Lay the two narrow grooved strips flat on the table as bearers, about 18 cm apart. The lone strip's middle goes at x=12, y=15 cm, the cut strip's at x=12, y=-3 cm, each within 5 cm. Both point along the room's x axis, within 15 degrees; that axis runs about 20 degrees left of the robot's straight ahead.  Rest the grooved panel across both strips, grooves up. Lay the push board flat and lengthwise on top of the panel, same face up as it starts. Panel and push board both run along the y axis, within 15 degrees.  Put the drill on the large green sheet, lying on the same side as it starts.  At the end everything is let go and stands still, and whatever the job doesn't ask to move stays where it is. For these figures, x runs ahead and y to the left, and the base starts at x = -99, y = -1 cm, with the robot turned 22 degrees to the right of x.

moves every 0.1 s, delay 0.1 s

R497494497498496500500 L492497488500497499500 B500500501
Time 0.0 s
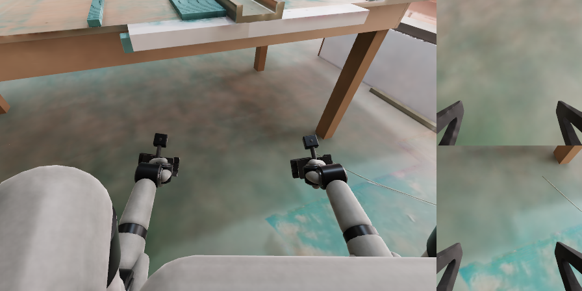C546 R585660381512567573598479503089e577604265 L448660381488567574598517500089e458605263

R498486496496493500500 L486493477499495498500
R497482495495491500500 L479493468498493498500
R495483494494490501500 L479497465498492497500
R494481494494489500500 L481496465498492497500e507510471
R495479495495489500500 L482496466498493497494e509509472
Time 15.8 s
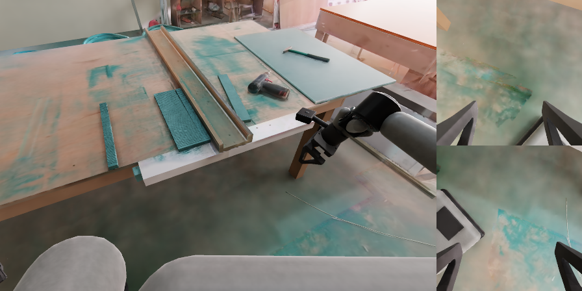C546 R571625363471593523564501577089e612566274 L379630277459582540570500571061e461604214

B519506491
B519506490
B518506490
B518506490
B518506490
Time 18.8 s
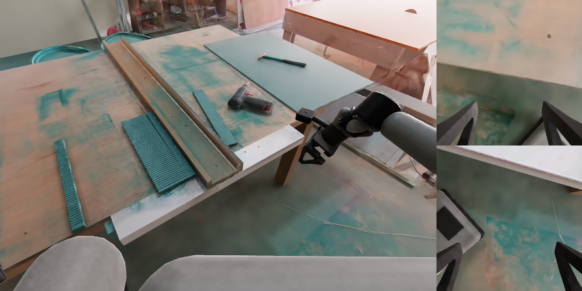C546 R571625363471593523564501577089e612566274 L379630277459582540570500571061e461604214

B519506490
B519506490
B519506490
B518506490
B518506491
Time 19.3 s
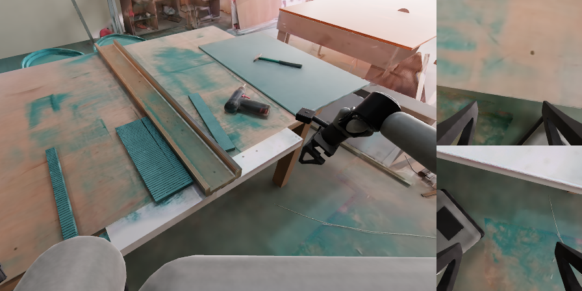C546 R571625363471593523564501577089e612566274 L379630277459582540570500571061e461604214

B518506491
B518506490
B519506490
B519506490
B519506491
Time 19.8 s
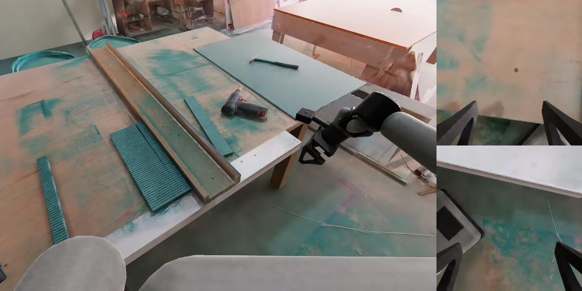C546 R571625363471593523564501577089e612566274 L379630277459582540570500571061e461604214

B519506491
B519506490
B519506490
B519506490
B519505490
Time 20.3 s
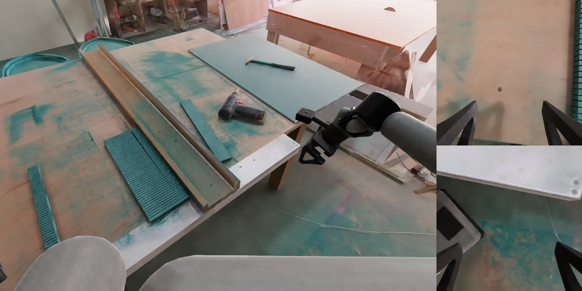C546 R571625363471593523564501577089e612566274 L379630277459582540570500571061e461604214

B518505490
B518505490
B518505490
B519505491
B519505491
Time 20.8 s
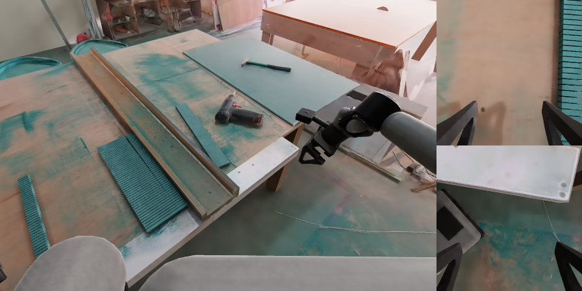C546 R571625363471593523564501577089e612566274 L379630277459582540570500571061e461604214

B519505491
B519505490
B519505490
B519505490
B519505490
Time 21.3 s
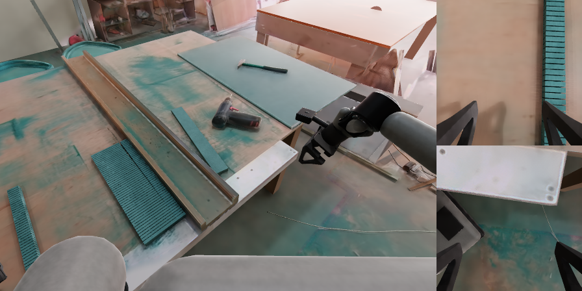C546 R571625363471593523564501577089e612566274 L379630277459582540570500571061e461604214

B519505490
B519505490
B519506490
B519506491
B519506491
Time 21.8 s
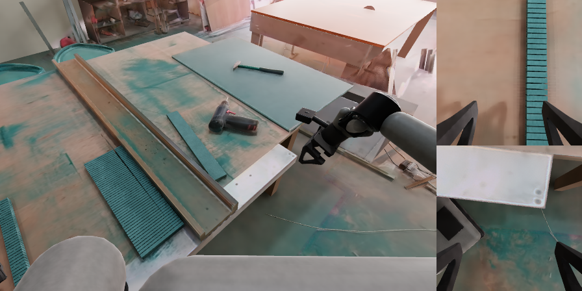C546 R571625363471593523564501577089e612566274 L379630277459582540570500571061e461604214

B519505490
B519505490
B519505490
B514504493
B509502497
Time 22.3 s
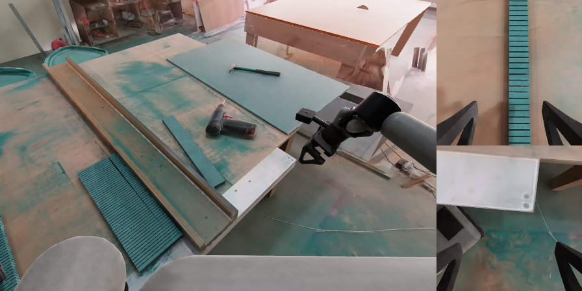C546 R571625363471593523564501577089e612566274 L379630277459582540570500571061e461604213

hold
hold
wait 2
L498505505
L496512509
L494519510
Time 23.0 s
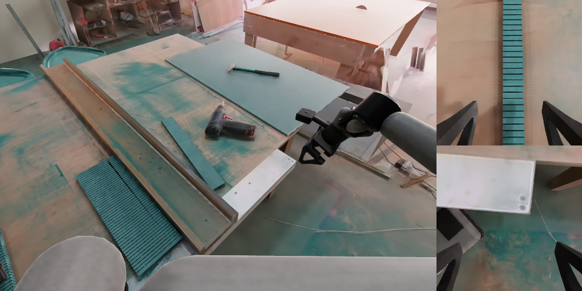C546 R571625363471593523564501577089e612566274 L379633278460582540571499571061e460604215

L493516509
L494512507
L495509504
L496509501
L497509500
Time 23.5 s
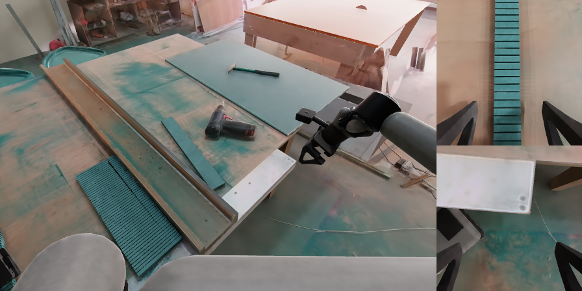C546 R571625363471593523564501577089e612566274 L378640282460582541571499571061e460605216

L498506499
L498505498
L498506498
L498508498
L499508497
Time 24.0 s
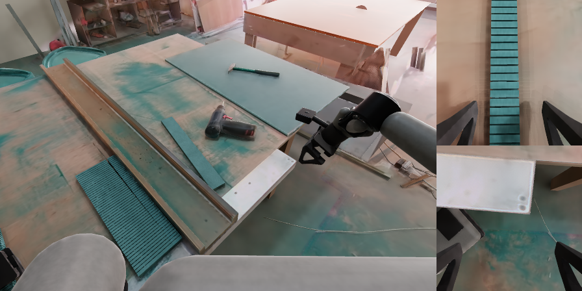C546 R571625363471593523564501577089e612566274 L377643283460582541571499570061e460605216

L498505497
L498503497
L498501497
L499500498
L499500498
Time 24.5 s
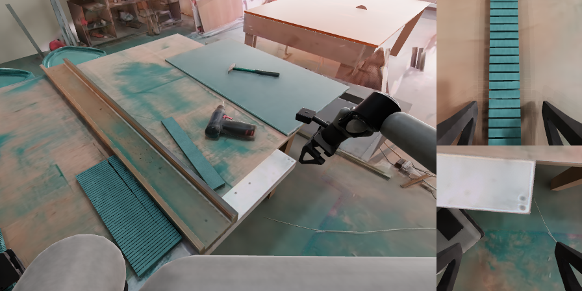C546 R571625363471593523564501577089e612566274 L377644283460582541571499571061e460605216

L499500498
hold
hold
hold
L500500499500500500460
L500499499500500500460
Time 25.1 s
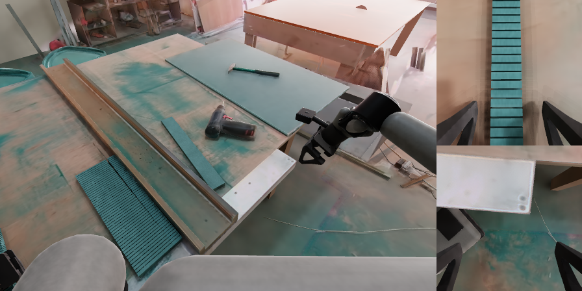C546 R571625363471593523564501577089e612566274 L377644282459582541571500571047e461605216

L500499499500500500460
L500499500500500500472
L500499500500500500472
L500499500500500500472
L500490500
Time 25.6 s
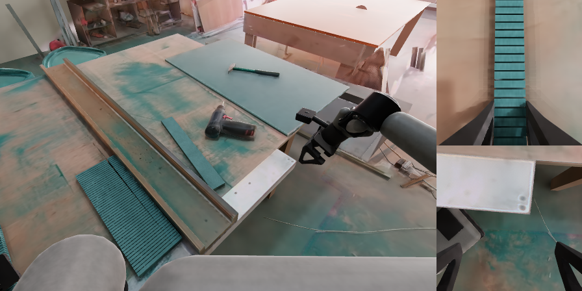C546 R571625363471593523564501577089e612566274 L377644282459582540570500571028e460605216

L500480500
L500475501
L501473506
L502482507
L501490506
L502495505
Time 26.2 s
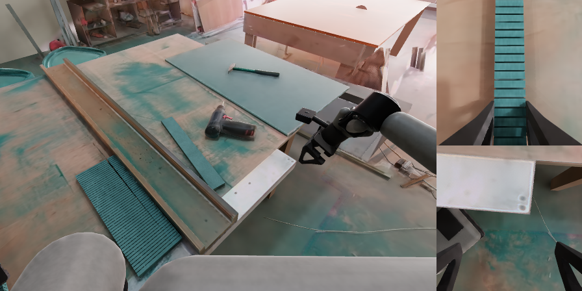C546 R571625363471593523564501577089e612566274 L376638280458582538569502572028e460605217

L502495504
L502495505
L502495505
L500496504
L500496502
L500497501
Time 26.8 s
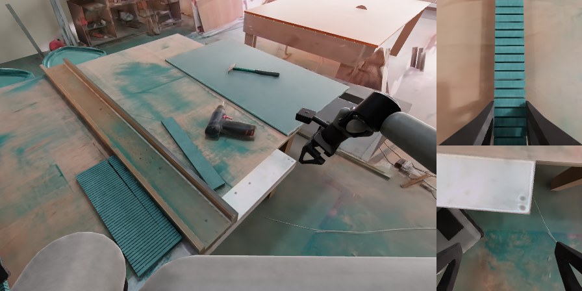C546 R571625363471593523564501577089e612566274 L377637281458582539570501572028e459605217

hold
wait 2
L490500503
L479500506
L469501508
L465500510
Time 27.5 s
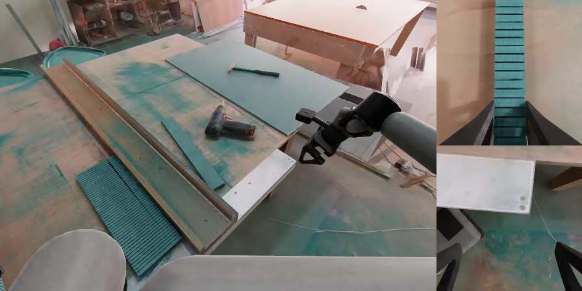C546 R571625363471593523564501577089e612566274 L370637282459583539570500572028e453604219

L467499510
L467499510
L465500510
L465499508
L465498510
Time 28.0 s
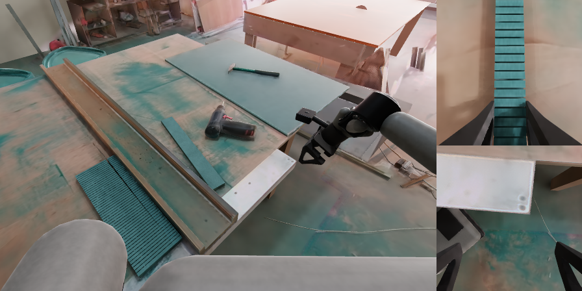C546 R571625363471593523564501577089e612566274 L354637287459582539570500572028e441599225

L465499509
L469499508
L474500507
L480503506
L486504503
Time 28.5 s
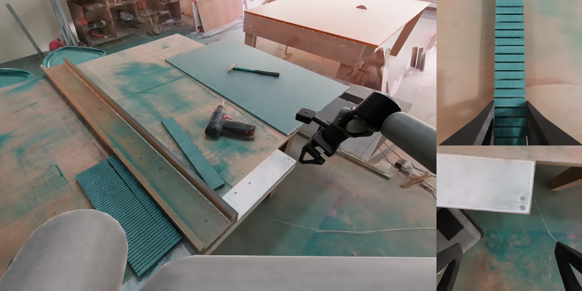C546 R571625363471593523564501577089e612566274 L341639291459582540570500572028e432593231

L490506501
L494507500
L496508499
L497505499
L498506499
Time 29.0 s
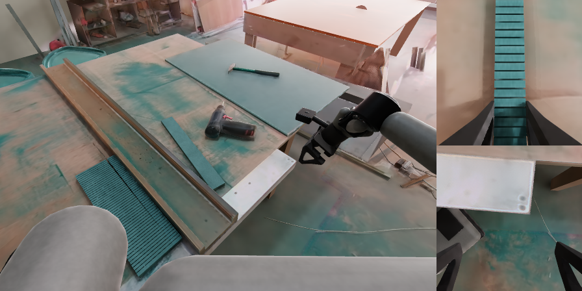C546 R571625363471593523564501577089e612566274 L339642291459582540570500572028e430592233

L498506500
L498508499
L498509498
L499506498499499500528
L500503498499499500528
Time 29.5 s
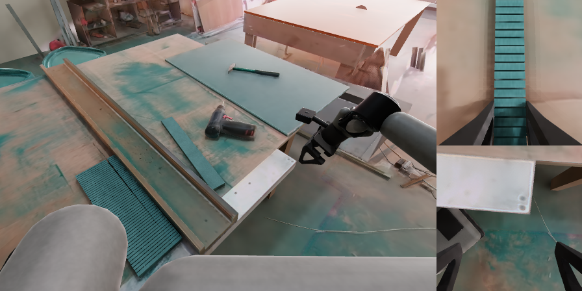C546 R571625363471593523564501577089e612566274 L338644292459582540570500572029e430592234

L499501498499499500526
L499502497499500500507
L499503497
L500504495
L501503496
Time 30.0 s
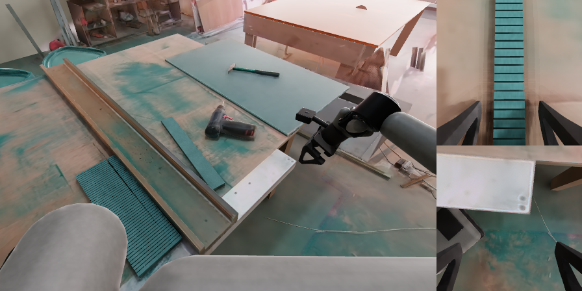C546 R571625363471593523564501577089e612566274 L338644292459582540570500572054e430592234

hold
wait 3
R499499495501496498500 L500488500
R497500489502492495500 L500476500
R498500485502488493500 L511471506500503500500
R497502484502487493500 L520471514500507500500
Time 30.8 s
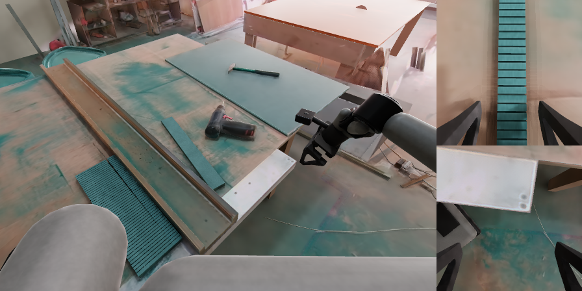C546 R570625361473594523558497581089e613564273 L338640291459582539570501572054e430592234

R500500487502489494500 L523481513499507499500
R500498489502490494500 L527491512499508498505
R499499488502489494500 L531495515499510498505
R498499487502489494500 L536498518499511497500
R500499492501493496500 L523499511499506498500
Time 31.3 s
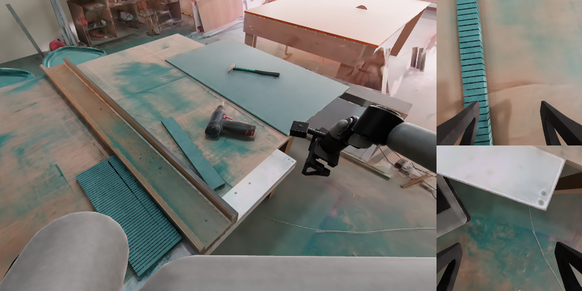C546 R569626354478595522541489591089e617559270 L350632299464583542579503561058e431592230

R500499491501493496500 L525500512499507498500
R498499489502490495500 L531499514499509498500
R497499486502488494500 L538499519498511497500
R500499492501493496500 L525500511499507497500
R500498492501493496500 L525499511499507498505
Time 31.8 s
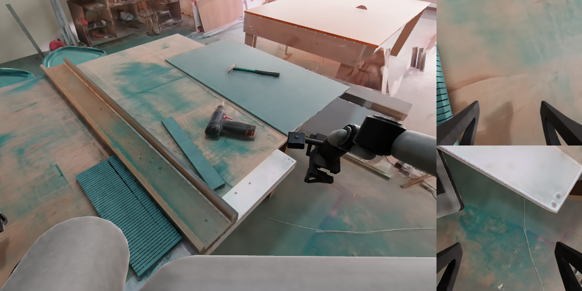C546 R568626349482596521525484595089e619553268 L364632306472585544587503549058e431593227

R499499489502490494500e502482499 L531499514499509498505
R497500486502488494500e502479498 L538498519498511498500
R501496495502493496500 L524499511499507498500
R501495496503493496500 L523498511499507498500
R498497491503490494500 L530498514498509498500e493493499
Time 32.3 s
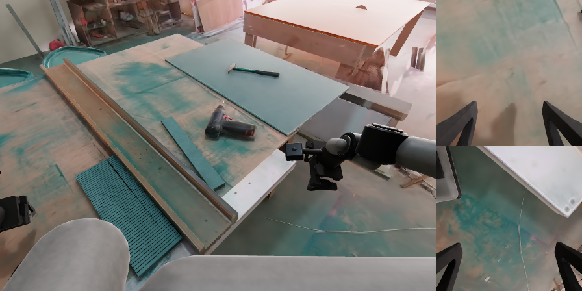C546 R567627344487597522510480597089e620548267 L376632312479587545592503538062e431593227

R496500485502489494500 L538497519498512498500e492492500
R499499491501493496500 L522497510498507500500
R500498493501493496500e499484500 L522498509498506499506
R499499490501490495500e499482500 L528498513498508499506
R498496491503489494500 L536496518498511499500
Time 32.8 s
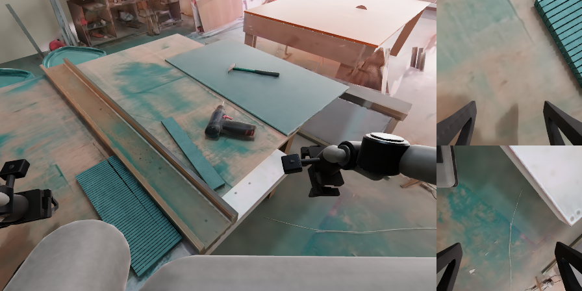C546 R563628336490597520491479597089e620544265 L391633319490589544597500523067e429591228

R503495497503494495500 L521493513499507500500
R500498492502493496500 L522494513499507499500
R497500487501490495500 L528497514498509499500e490490508
R497500485501489494500e498484498 L536495519498511499500e488489510
R499498492501493496500e497484501 L520493513499507501500
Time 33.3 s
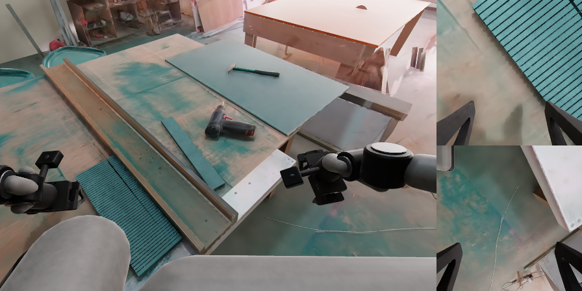C546 R564628333495597523477477594089e620540264 L403633325497591542599498510067e427590231

R499495498503492496500 L521493514500507500505
R499495498505490495500 L528496515499509499505
R496499488502489495500 L536494519499511498500
R498500489500493497500 L521493513500507500500
R499499491501493496500 L521493513500507500500e489486512
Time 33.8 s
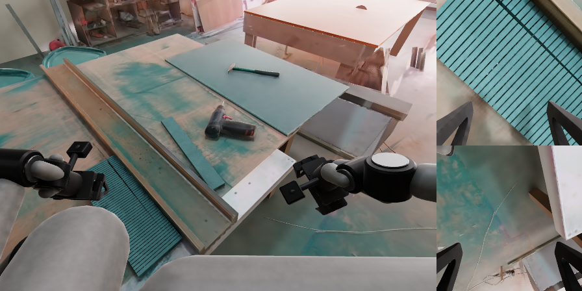C546 R563628329499597526461476589089e619536263 L416632332505591540600497496071e424587237

R499498490502490495500e497486500 L528495515499508500500e487483517
R496500485501489495500e496485500 L534494519498510499500
R499495498503493496500 L516492514500506500500
R498495500504492496500 L518492514500506500506
R497498493503490495500 L526495516499508499506
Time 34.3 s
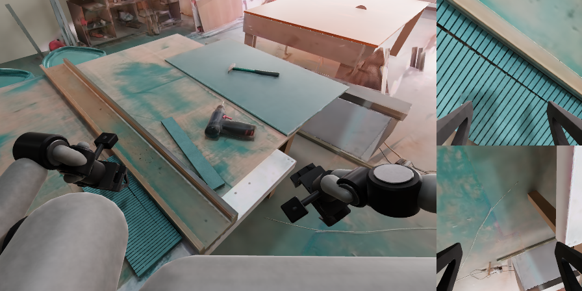C546 R562628324502596528447477582089e618532262 L429631338511593536598495482072e420582245

R496501486501489495500 L533494519499510499500e492481527
R498500491501493496500 L515491516501506500500e492482518
R498497495501494497500e496489503 L516491515501506500500
R499498493501494497500e495488503 L524494517499508499500
R497496497503493497500 L535495519498510498500
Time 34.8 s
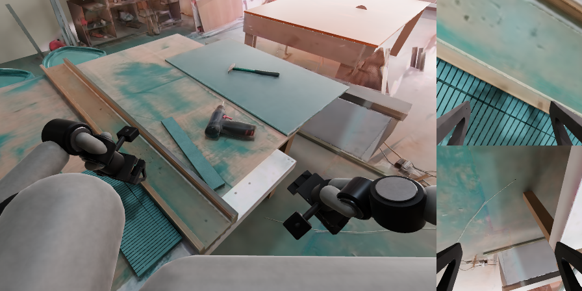C546 R561629318504595530434480573089e618529262 L444632344517594530594493467076e418576256

R498497499502495498500 L519489518501506499500
R498499498 L521490517501506498506e500484520
L527495517499508498506e503482525
L533493520499510498500
Re496494505 L520488519502506499500
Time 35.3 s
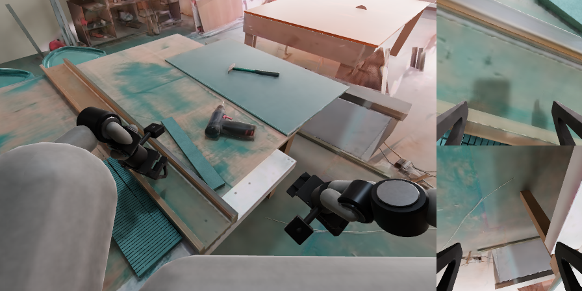C546 R561628318505595532431480570089e617528262 L455632350523594524589490456080e419570266

Re496493506 L522490517501506499500
R499497503 L529496516499509498500
R500498502 L538496518498511497500e515484530
L523489518501506498500e509484521
L522488519502506498505
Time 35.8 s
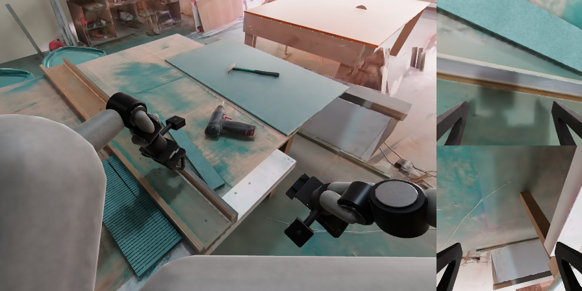C546 R560628317505595532430480569089e616526263 L469630359527594519582488443080e426566279

L529493518500508498505
L537496517498510498500
Re496493505 L529491515500507497500
Re496493505 L525490516500507498500
R500498501 L526495515499508498500
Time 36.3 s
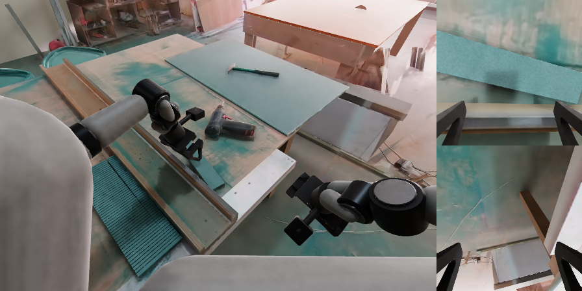C546 R560628318504595532430480569089e616526264 L480629365531594514575485435084e432562288

L530495516499508498500
L529492514500507497500
L517494509500504498500
L513496506500504499505
L512497506500504499505
